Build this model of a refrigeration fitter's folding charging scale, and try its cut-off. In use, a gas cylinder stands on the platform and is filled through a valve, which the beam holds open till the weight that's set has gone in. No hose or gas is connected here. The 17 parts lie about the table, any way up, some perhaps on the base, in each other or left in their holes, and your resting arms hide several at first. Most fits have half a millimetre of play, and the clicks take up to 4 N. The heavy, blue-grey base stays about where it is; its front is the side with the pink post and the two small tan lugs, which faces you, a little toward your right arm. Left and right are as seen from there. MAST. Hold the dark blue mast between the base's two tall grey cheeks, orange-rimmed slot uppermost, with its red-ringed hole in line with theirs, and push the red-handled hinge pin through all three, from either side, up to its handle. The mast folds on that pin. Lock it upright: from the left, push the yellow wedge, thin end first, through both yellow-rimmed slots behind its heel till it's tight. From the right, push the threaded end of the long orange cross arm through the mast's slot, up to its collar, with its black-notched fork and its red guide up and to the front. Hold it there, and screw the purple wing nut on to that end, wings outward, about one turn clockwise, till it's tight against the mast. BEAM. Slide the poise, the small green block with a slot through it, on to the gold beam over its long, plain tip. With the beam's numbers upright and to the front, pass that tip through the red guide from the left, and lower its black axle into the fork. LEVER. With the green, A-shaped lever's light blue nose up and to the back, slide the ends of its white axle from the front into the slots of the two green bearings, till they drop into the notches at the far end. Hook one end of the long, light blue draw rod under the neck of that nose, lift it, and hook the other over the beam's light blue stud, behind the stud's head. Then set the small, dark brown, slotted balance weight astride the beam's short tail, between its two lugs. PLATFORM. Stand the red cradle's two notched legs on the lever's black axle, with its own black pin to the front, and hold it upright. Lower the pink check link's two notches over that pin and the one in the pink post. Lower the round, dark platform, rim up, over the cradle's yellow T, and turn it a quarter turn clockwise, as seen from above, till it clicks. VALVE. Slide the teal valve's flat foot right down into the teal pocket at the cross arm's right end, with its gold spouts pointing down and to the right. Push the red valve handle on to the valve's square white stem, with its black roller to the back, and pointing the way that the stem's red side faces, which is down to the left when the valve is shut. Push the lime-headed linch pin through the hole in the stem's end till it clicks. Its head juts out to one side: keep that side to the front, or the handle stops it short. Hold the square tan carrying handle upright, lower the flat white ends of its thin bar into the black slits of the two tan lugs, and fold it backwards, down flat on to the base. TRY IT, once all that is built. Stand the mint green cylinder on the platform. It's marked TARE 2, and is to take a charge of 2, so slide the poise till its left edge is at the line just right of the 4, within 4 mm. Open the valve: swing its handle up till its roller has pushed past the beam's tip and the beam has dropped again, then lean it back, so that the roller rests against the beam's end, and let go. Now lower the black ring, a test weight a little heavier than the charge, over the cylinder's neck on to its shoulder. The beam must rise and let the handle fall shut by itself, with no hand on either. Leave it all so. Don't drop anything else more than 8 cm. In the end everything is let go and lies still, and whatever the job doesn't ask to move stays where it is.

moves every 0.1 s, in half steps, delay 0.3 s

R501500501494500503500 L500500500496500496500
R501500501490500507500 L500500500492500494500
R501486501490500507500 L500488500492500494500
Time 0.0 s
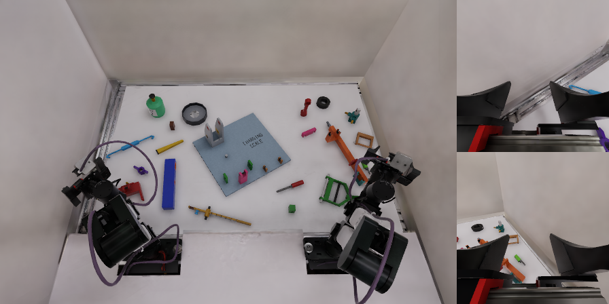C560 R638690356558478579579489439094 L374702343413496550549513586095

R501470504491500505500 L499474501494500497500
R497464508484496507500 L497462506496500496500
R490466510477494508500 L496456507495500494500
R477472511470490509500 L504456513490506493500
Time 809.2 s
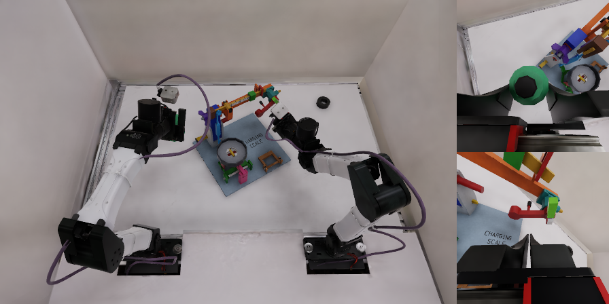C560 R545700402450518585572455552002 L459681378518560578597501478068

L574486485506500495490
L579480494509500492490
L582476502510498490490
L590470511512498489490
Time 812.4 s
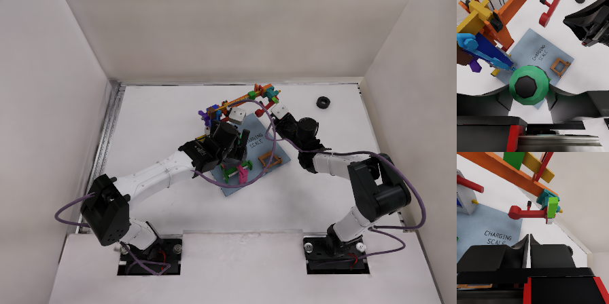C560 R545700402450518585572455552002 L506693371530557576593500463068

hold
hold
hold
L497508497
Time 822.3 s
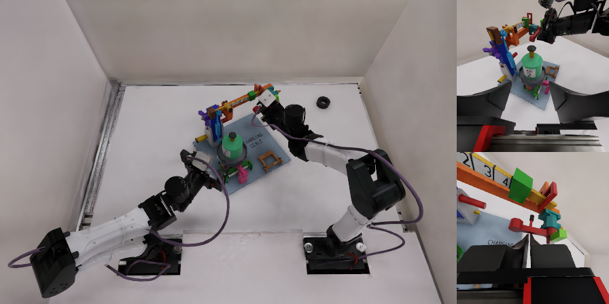C560 R537694407453525585571454553002 L494687351553505584584500447091

R493426510512496510500
R497424511512496510500
R500424514512498510500
R502424517515498510500
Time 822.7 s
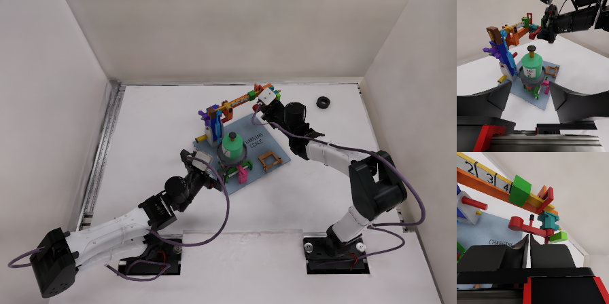C560 R537692407452526584571455555002 L494687351553505584584500447091

R505424517515498510500
R507424519515500510500
R508420520517500509500
R508416520518500510500
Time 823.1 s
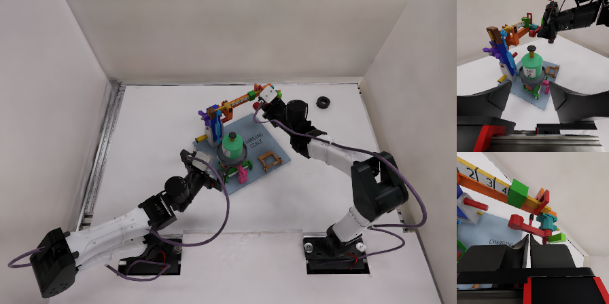C560 R538691407451526583570456556002 L494687351553505584584500447091

R504418519518500510500
R502420517520502509500
R499422517520502509500
R498424516520502509500
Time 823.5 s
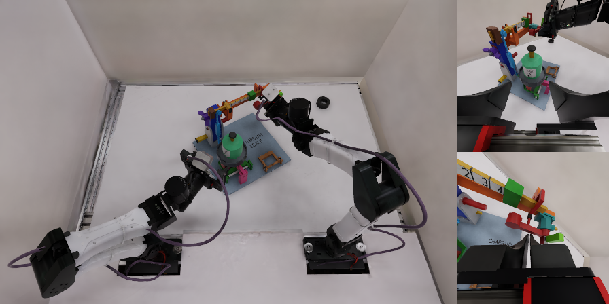C560 R539690408450527582570457557002 L494687351553505584584500447091

R498424516520502509500
R498424516520502509500
R498428516520502509500
R500436514517502509500
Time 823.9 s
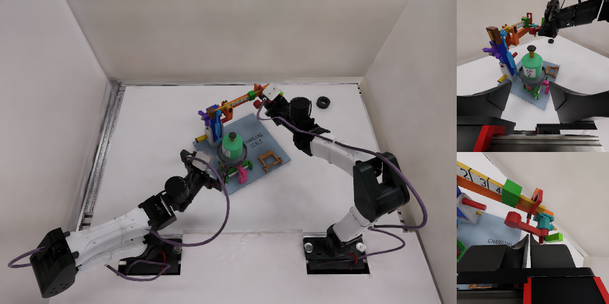C560 R539690408450527582570457557002 L494687351553505584584500447091

R498450513515502508500
R498474507510502505500
R503518497
R503550494486500494500
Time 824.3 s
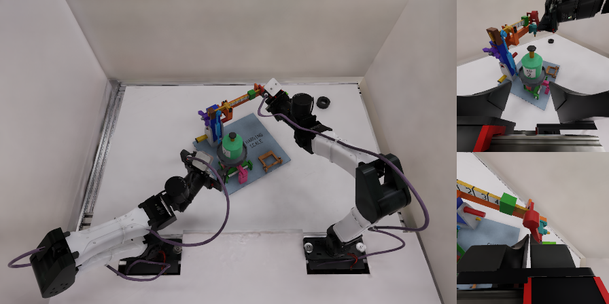C560 R539681410449519584572455553002 L494687351553505584584500447091

R503552494486500494500
R503552494486500494500
R503550494486500494500
R502546496487500495500
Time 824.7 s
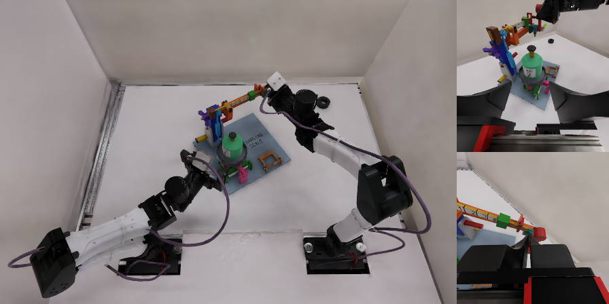C560 R538674411449511585573454550002 L494687351553505584584500447091

R500538497487500495500
R499532499490500495500
R499528499492498497500
R497520500493498498500
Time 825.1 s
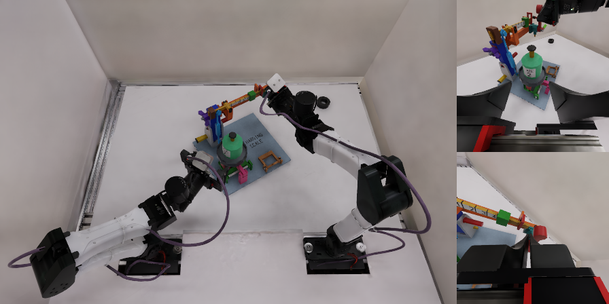C560 R539676410450513585573454550002 L494688351553506584584500447091

R496512498
R496502498
R496496498
R496494498
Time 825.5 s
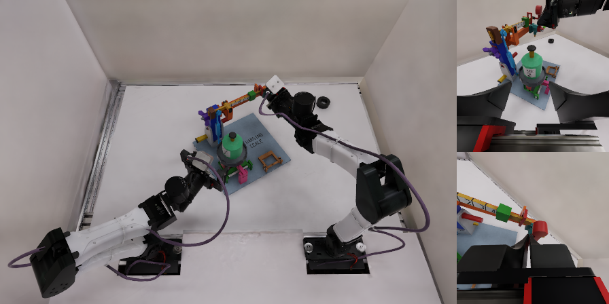C560 R539680410450518585573455552002 L494688351553506584584500447091

R497494500
R494498497
R492504494504500502500
R490506493504502502500
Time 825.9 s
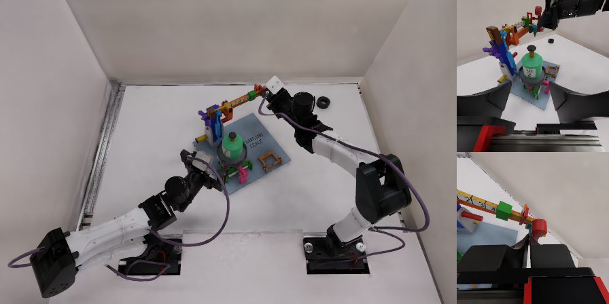C560 R539681410450518585573455552002 L494688351553506584584500447091

R492506494
R489498497504502502500
R484494498507502502500
R483494497506502503500
R483496497506502503500
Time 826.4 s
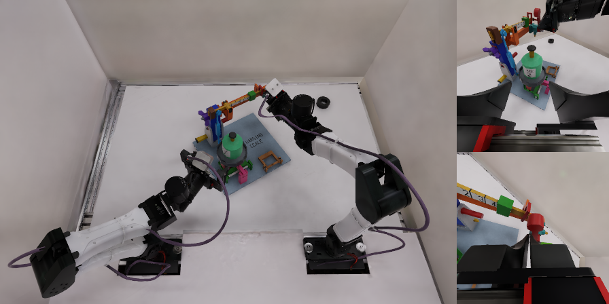C560 R540683409451520585573455552002 L494688351553506584584500447091

R485500495
R486502497
R485504495
R485504495
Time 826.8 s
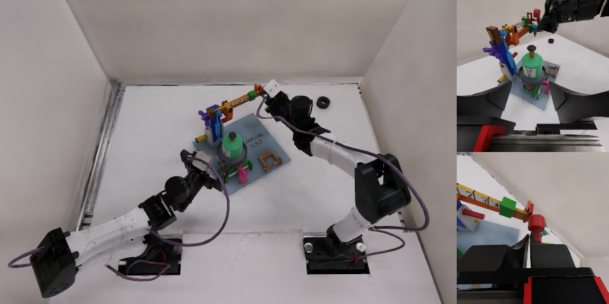C560 R538684409451519585573455552002 L494688351553506584584500447091

R490502487503498500500
R498500480500496500500
R505496470
R510486463
